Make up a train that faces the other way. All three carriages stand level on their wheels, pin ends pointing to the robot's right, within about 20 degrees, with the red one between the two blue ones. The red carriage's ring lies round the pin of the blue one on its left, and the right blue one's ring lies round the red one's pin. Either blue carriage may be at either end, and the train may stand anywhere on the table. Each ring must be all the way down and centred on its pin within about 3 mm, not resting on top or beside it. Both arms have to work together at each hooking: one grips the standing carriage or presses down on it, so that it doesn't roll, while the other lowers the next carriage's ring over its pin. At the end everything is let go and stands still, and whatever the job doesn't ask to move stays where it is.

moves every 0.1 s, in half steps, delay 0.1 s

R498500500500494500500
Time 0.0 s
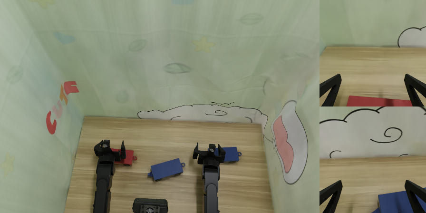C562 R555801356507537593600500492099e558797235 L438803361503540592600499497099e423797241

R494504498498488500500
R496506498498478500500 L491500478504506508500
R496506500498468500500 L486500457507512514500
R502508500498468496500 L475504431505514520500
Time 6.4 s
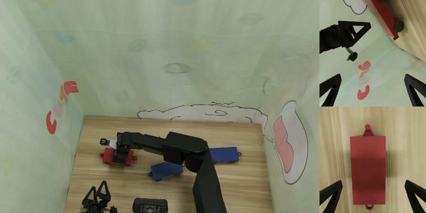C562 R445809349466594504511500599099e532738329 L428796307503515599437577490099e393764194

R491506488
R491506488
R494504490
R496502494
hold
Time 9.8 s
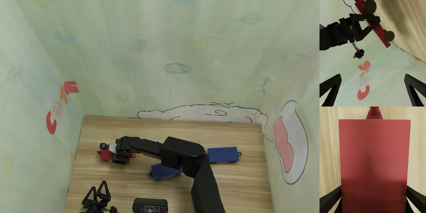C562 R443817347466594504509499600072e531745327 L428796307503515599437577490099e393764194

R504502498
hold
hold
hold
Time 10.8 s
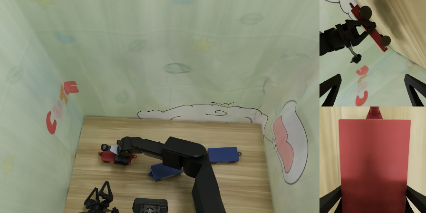C562 R445818345466594501505501600072e533745327 L432800308505524597437576485099e393766196

R559480523504478500490 L575500524487506487500
R562474533506478500490 L575502522484510491500
R563474523506470500490 L579508524478514493500
R545482520506480500490 L561494523490510490500
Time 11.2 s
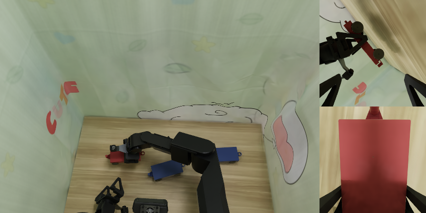C562 R456815346465594494485501599072e541740329 L445804311514539591438575477099e397774204

R549482524506478500490e530476507 L559490523490512492500
R557480517506466500490e530472507 L565506517476516497500e504540578
R568476533504470500490 L575494526480520497500e499546604
R572474543508470500490 L573486528482526499500
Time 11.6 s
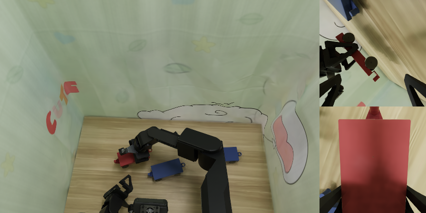C562 R467813345467593486462500592072e547736330 L456806314522553582437572471099e399782216

R568480543508470500490 L557496519480526503500
R568484531504470498490 L553494521482526505500
R566486531504470498490 L549494520482528509500e484508633
R564482533506468500490 L549494520484528509500e485498639
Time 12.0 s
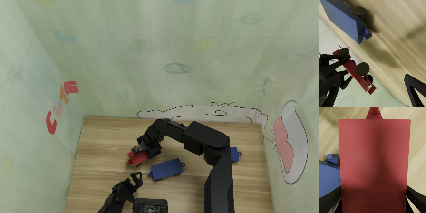C562 R479810348470593480438497579072e551728332 L467807317534568565430564470099e399788239

R562482531504470500490 L545496518484530509500
R559482525504468500490 L543502514483530511500
R555482517504466500490 L537508514483530513500
R553484513504464498490 L531512517483528515500
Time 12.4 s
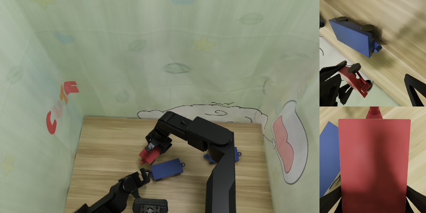C562 R491808352474593474421495561072e553721333 L476805319543577547421557479099e397786265

R555486515506462498490 L525516517485526519500
R555488517506462498490 L527514515485528519500
R557490515504464498490 L525516515485530519500
R557490515504464498490 L521514519487528519500
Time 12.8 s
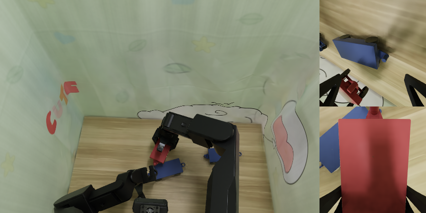C562 R501807354481593469407494536072e553712334 L483806320543586528412547491099e398779287

R557490515502464498490e520484497 L517516517487528519500
R555488515502466498490e528492497 L519514517489528519500
R545492510500468502490 L519514517491528520500
R542494508502464500490 L523512517491530518500
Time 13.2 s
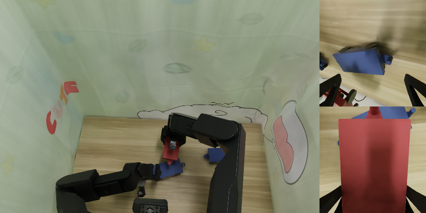C562 R512806356490594466401493510072e556709334 L486808322536592511407536507099e401769304

R545492510504464498490e524496495 L529510515491530516500
R551488518504464498490e536502492 L531510515491530516500
R543494510500468502490 L529510513493530516500
R541500510502466500490 L527508517495530518500
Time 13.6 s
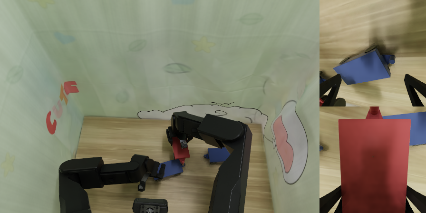C562 R520805358500594466402494481072e561708333 L489809323527596497407526526099e407759316

R540498506500464498490e526506493 L527508513493530518500
R547498510502466496490e536512490 L529508515495530516500
R540498508500470502490 L525508515495530516500
R536504502500466500490 L523510513495530518500
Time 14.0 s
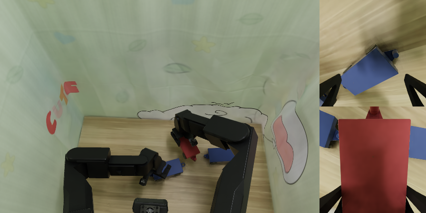C562 R528805359510594468411494455072e566709331 L493810324514598487413518546099e415749326

R538500506502466498490 L523508517497530518500e566440545
R544498508502466496490e528506491 L525508515497532516500e570436543
R547496510504466496490e533508488 L519504525503534518500
R532498506502470502490 L519506519499530518500
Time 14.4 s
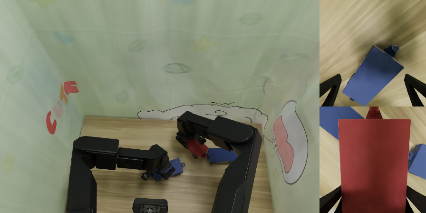C562 R536806359521594473427496431072e569710330 L495811325500598482425512565099e425739333

R534506500502466498490 L519510515499530518500
R532504500502464498490 L521508517499530516500e581442522
R538500502502464498490e529506489 L521506519501530516500e585436520
R540498504504466496490e535508486 L516502531507534518500
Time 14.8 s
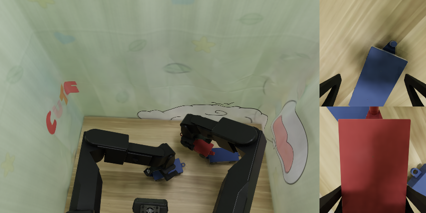C562 R542807359527594480449497414072e573710329 L497812325485596478441509580099e436732337

R520498503502486502490 L515504519504518510500
R512502497500482500490 L511508513504514510500e552474503
R512502499500476500490 L513506513503520512500e558470501
R520498501502478498490e521508489 L517500519505520512500
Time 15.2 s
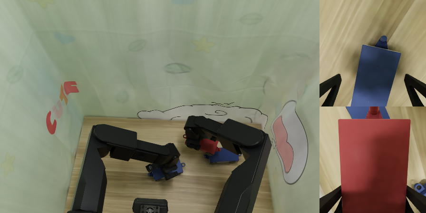C562 R546807359530594487464498407072e577711327 L498813327474595482454505589099e445725338

R518498501502488498490e523512489 L517500515504512506500
R512500499502492502490 L509504514504510508500
R510502500502482500490 L511502513502514508500
R512500499502482500490 L519500515504518508500
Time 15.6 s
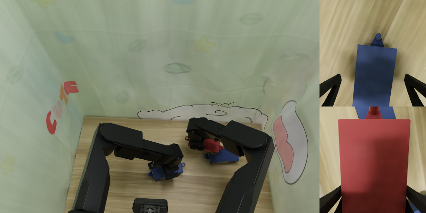C562 R549808359532594492476500403072e580712326 L499814328468593484463503593099e451723338

R520498501502484498490 L517500517504518508500e546486496
R518498501502490498490e518506491 L515500513504510506500
R510494506e514508493 L513498513504502504500
R500496504 L510498508
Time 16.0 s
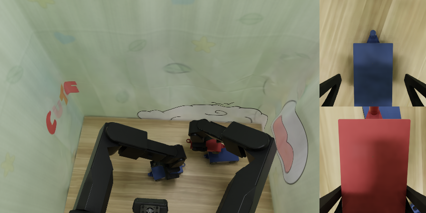C562 R551808359533594496486501401072e581712325 L500815329463592487472502596099e455722337

R500500500 L510498508
R502498502 L510498506
R502496504 L510498506
R502496504 L508496504
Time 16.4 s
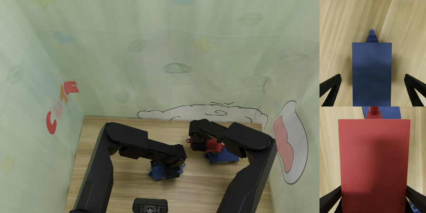C562 R551808359533594496485501401072e582713324 L500815330463592488472501596099e456722337

R502498504 L504498504
R502498504
R502498504
R502498504
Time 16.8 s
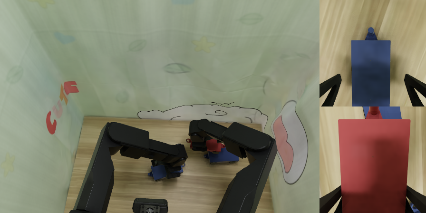C562 R551808359533594496486501401072e582713324 L501814330462592488472500596099e457721337

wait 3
L504516496502500498500
L508534494
L506546492
L502554492
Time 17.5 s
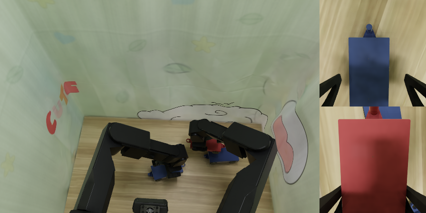C562 R551808359533594496486501401072e582713324 L502816331463592490472499596099e458723337

L498548492e496550490
L498538496e490544492
L504524492496496496500
L500514498
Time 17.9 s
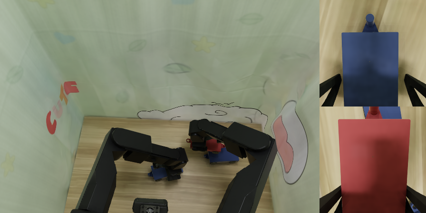C562 R551808359533594496486501401072e582713324 L502824330462592490473499596099e459729335

L500506502
L498506500
L498506498500498498460
L500506498500498498460e486516499
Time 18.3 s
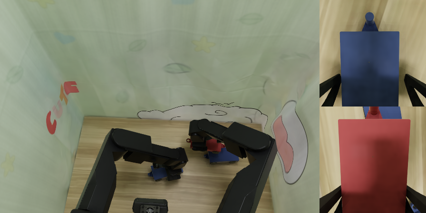C562 R551808359533594496486501401072e582713324 L502825330462592490472499596099e459730335

L498506496498498498466e486516499
L498506494496496498478
L490506500500498500478
L490506500500498500478
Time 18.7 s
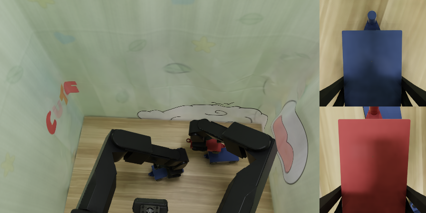C562 R551808359533594496486501401072e582713324 L503825330463593491473499596072e459731335

L490494498
L494482498
L498460496
L504438498
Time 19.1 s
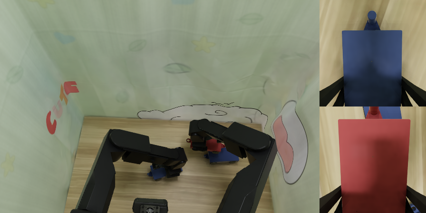C562 R551808359533594496486501401072e582713324 L501824330463592489470500595072e457731335

L510448500500506498490
L512466507504504496490
L508486502
L506488498
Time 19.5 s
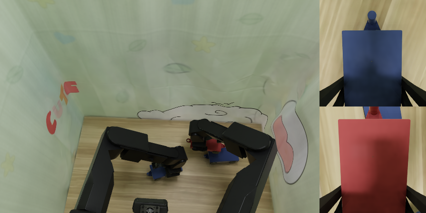C562 R551808359533594496486501401072e582713324 L501819329463592489470500596072e456728336

L506488500
L506488500
L506488502
L504490504
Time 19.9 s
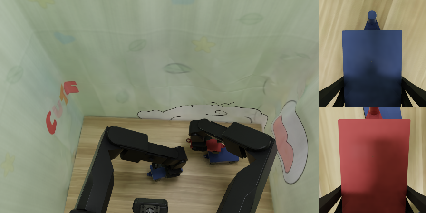C562 R551808359533594496486501401072e582713324 L501818329464592489471500596072e455728336

L504494504
hold
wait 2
L488484509494498498490
L475468515490496494490
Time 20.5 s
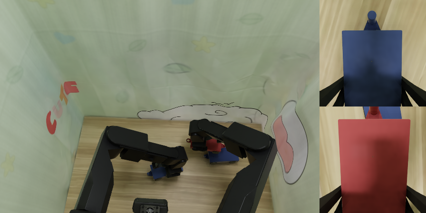C562 R551808359533594496486501401072e582713324 L502817329464593488472501596072e454726337

L457452530490486492490
L449446530486482495490e441442515
L457448526486482495490e452438510
L460444534494480498490
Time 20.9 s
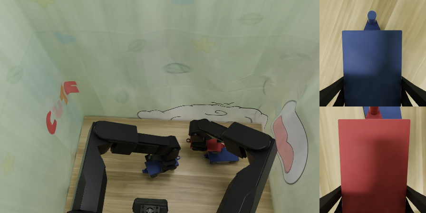C562 R551808359533594496486501401072e582713324 L496809332470592475464513592072e445720339

L455448524488470501490
L469468514490480500490
L481466517496478498490e486456501
L483460513492468500490e488448501
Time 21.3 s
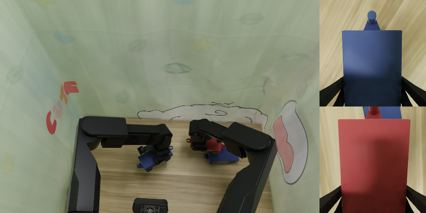C562 R551808359533594496486501401072e582713324 L490798337478590464448520583072e435711340

L465456532498468508490
L469464522492464506490
L477472517492462504490
L487470521494462502490e486468497
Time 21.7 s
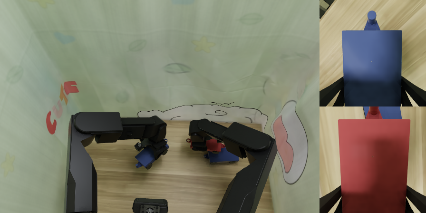C562 R551808359533594496486501401072e582713324 L486790340484588455429522567072e432704339

L487468523496464502490e488464497
L478476533500464510490
L481484523494460506490
L485486523496460504490
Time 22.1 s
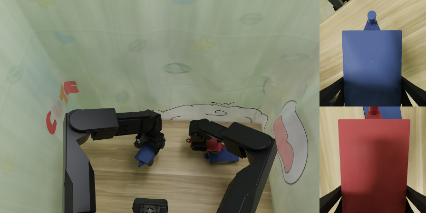C562 R551808359533594496486501401072e582713324 L484784342494585448414522546072e429699339

L489484527498460502490
L489484527496462502490e486484495
L489486527496460504490e486484497
L481490531500460508490
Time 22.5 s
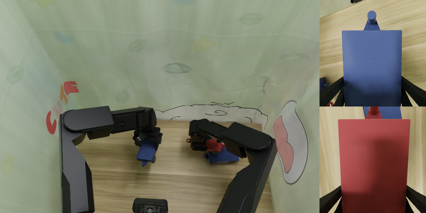C562 R551808359533594496486501401072e582713324 L484781343506582444406523523072e425698338

L485496523496460504490
L487498523494460502490
L491502522494460502490
L489504525496460502490
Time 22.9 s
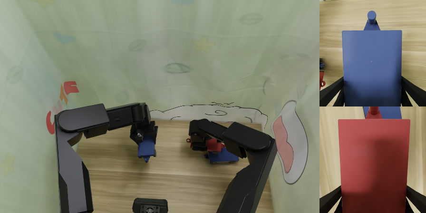C562 R551808359533594496486501401072e582713324 L482778347516583446402518497072e422696337

L487512521494460500490
L487514521494460500490
L487518521494460502490
L489518521494460502490
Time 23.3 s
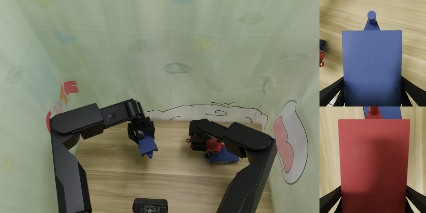C562 R551808359533594496486501401072e582713324 L481777351529582451406516471072e416700336

L487522523494460500490
L485526523494460500490
L481530525494458502490
L481534525494458502490e471538489
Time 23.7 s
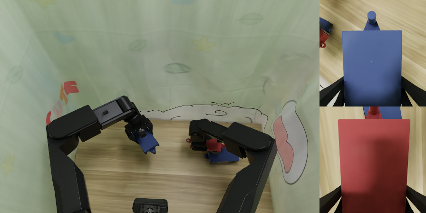C562 R551808359533594496486501401072e582713324 L480780354539582458416513447072e410707335

L481536527496458502490e473532487
L469544532498460508490
R484502503498500500490 L471550525494458504490
R466504506496500500490 L469558526494458506490
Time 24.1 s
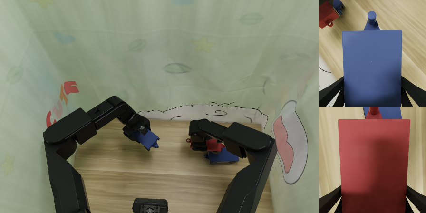C562 R551808359533594496485501401072e581713325 L478785359548583471436511424072e405714332

R437506517496498500490 L471552525494464506490
R409512522496492500490 L471548523496470506490e492514494
R399516523498490500490 L473546521496472506490e494512494
R433512513 L468542508494484510490
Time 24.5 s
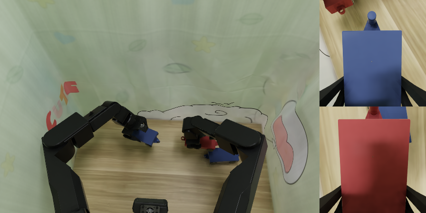C562 R542809362535594494486499401072e574714328 L476793364552583482454509411072e402720331

R441512515500496500490 L471542511496482508490
R435516521500496498490 L471556513496476510490
R413520526500492500490 L467566512494474510490
R425514514500492502490 L468554504492482508490
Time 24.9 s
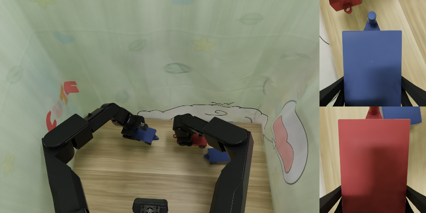C562 R533811367536593496488500401072e564717331 L474798368550586489466508406072e402721330

R435514515502496502490 L466552508494482508490
R435518521502496502490 L467558518496478510490
R415522524502494502490 L463572516493476512490
R424516512500492502490 L472558505492482510490
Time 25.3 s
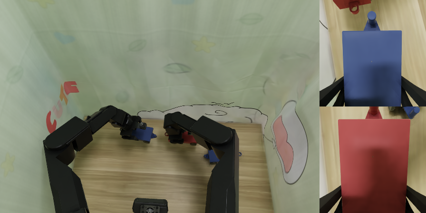C562 R522814371536593497491501400072e552721333 L469805372547588494478506403072e402725330

R436512507 L480554505494486510490
R450512510500500502490 L490552506496488508490
R444512509500500504490 L488558505494486508490
R438510503500496506490 L492554498494490508490
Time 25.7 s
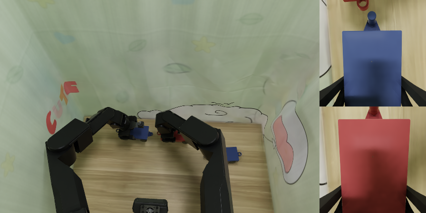C562 R514816374536593498492501400072e541724334 L464813375543590499488504401072e403728329

R444508499498496506490 L494544498494492508490
R456508500 L496536500496494506490
R464506500 L500532498496496504490
R468510496 L500536492496498504490
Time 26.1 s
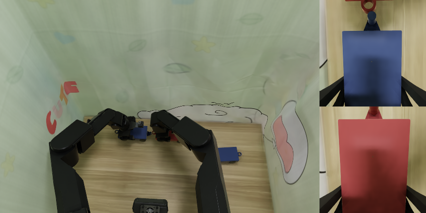C562 R508817375534594498493501400072e535726333 L462817377540592500494503400072e405730330

R474512493 L504536490
R478514491e488518495 L503538488
R478512491e488516495 L503536488
R473512489 L504532490
